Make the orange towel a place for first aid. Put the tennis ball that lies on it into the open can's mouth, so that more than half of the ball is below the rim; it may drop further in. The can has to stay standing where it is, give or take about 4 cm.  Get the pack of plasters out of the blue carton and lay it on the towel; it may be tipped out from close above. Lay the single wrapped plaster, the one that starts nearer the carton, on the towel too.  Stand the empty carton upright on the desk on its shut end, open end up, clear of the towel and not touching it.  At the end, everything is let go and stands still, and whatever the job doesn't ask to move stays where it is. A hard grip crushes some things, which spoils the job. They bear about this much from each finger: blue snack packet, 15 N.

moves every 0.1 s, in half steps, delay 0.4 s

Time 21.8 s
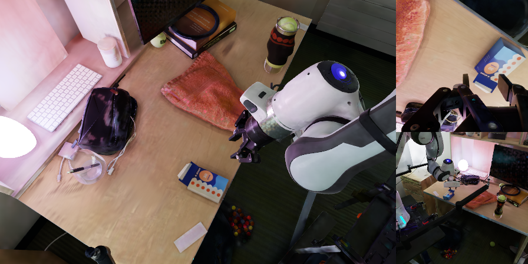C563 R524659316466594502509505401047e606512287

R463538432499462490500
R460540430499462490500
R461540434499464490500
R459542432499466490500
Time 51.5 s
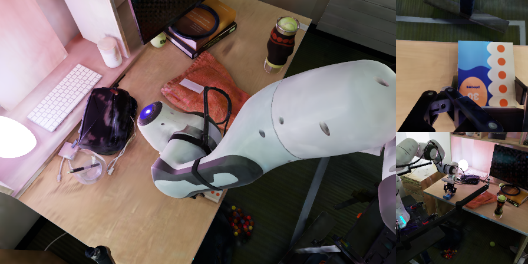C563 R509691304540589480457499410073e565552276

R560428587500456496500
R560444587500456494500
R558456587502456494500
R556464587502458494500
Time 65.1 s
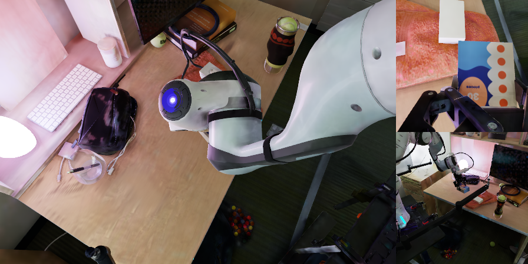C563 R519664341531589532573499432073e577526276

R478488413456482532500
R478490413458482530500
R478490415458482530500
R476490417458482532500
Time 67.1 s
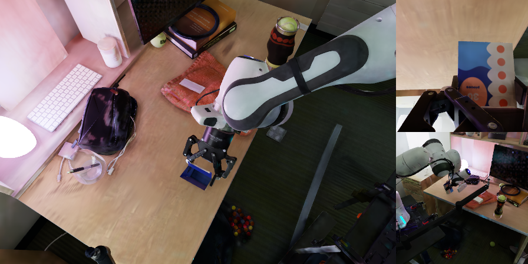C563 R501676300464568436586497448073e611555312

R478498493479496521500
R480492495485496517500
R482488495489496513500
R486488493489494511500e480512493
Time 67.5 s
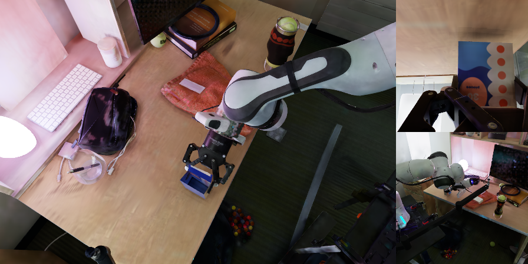C563 R500681298458553426586497449073e613569315

R488492493491494512500e478508493
R490496493495494510500
R492500492500492508500
R493496490500492506500
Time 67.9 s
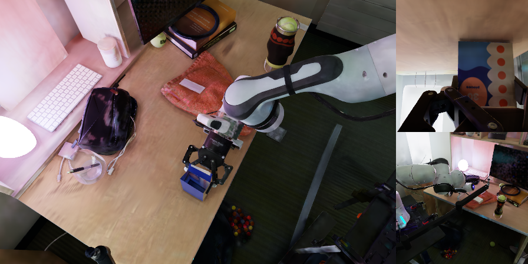C563 R498683298454545424585498448073e614576315

R495494488500492504500
R495494488502492504500
R495494488502492504500
R495494488502492504500
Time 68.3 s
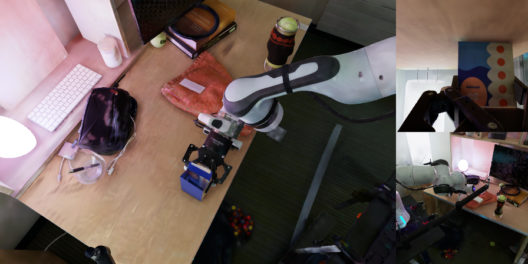C563 R498683299453543423585499447073e613578314

R497494490502492502500
R498494494502494500500
R502494498
R506494502
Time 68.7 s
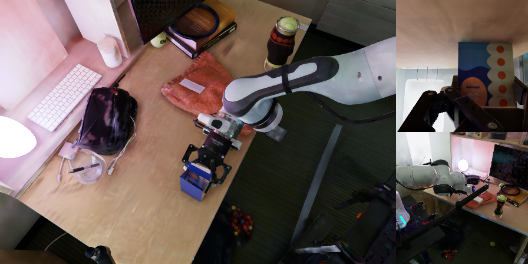C563 R498683298453542423585499448073e613578314

R508494502
R508494502
R506496500
R504498498
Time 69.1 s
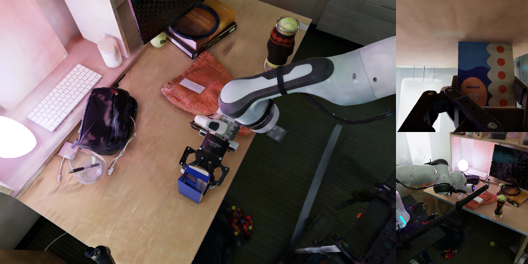C563 R497683297455542422587500450073e611578314

R502498494
R502500494
R502500494
R500500496
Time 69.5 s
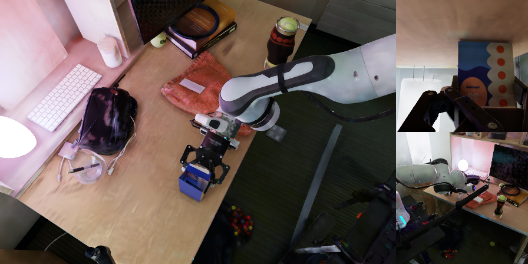C563 R497683298455543422587500450073e611577314

hold
hold
hold
R500500502500502500515
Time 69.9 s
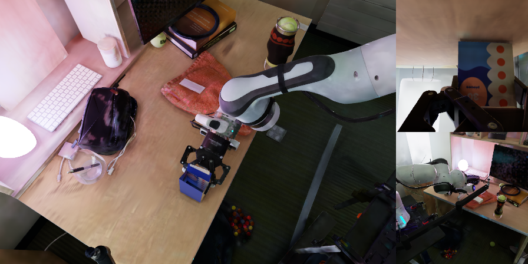C563 R497683297455543421587500451073e611577314

R500500502500502500515
R500500502500502500512
hold
hold
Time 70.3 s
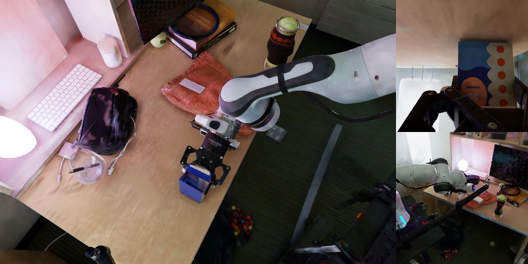C563 R498682297455543421587500451080e611577314

hold
hold
hold
hold
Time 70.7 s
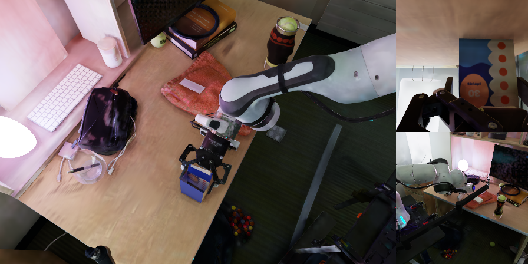C563 R497683297455543422587500450088e611577314

hold
hold
R505490512
R515480527
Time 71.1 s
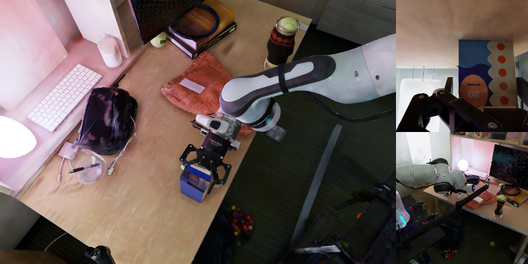C563 R498683298455543422587500450088e612576314

R527456549
R539432564
R543406566
R543390560e534426508
R536400544e526430505
R529416528
R518448509496496498500
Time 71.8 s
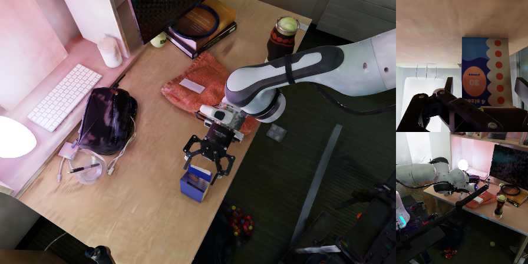C563 R501676307453544423586501449088e615572315

R510472497496496498500
R506488492496496498500
R505496490
R504496494
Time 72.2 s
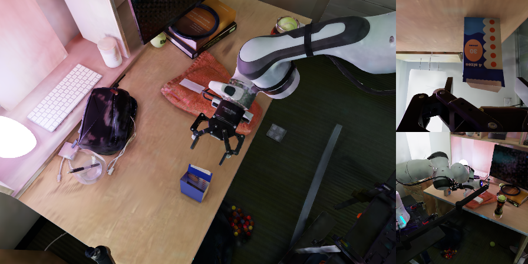C563 R506663314453544423586502449088e619564316

R502496496
R502496498
hold
R500498504
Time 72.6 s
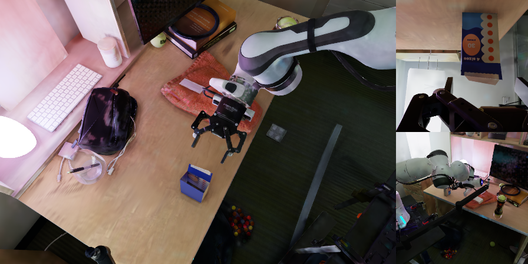C563 R506662313454544422586501450088e619562316

R500500506
R498500506
R498500506
R498502504
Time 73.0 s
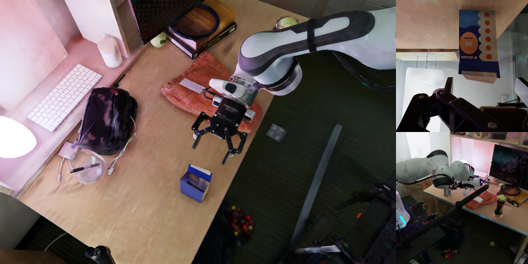C563 R507662312455543422587500450088e619562316

hold
hold
R498504498
R498504498
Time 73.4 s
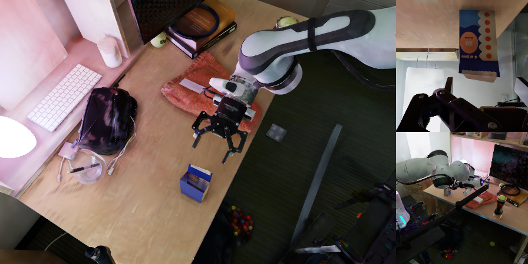C563 R507661313455543422587500450088e619562316

R498504498
R498504498
R498504498
R498504498
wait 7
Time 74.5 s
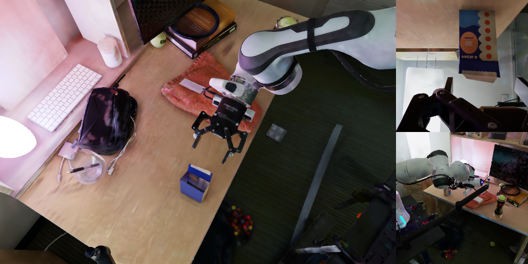C563 R507662313455543421587500450088e619562316

hold
hold
hold
hold
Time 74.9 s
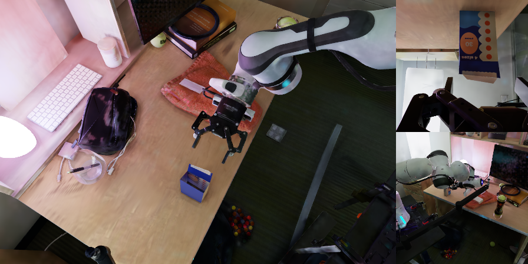C563 R507662313455543422587500450088e619562316

hold
hold
hold
hold
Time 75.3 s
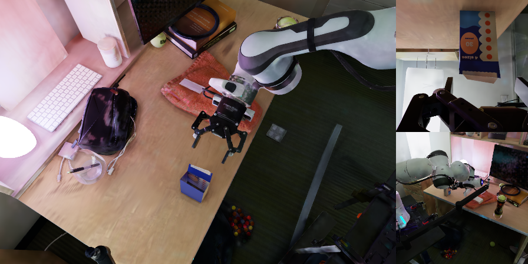C563 R507662313455543422587500450088e619562316

hold
hold
hold
hold
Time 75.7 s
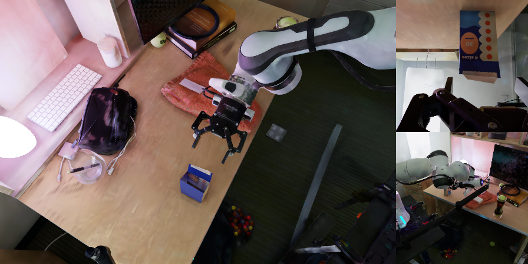C563 R507662313455543422587500450088e619562316

done
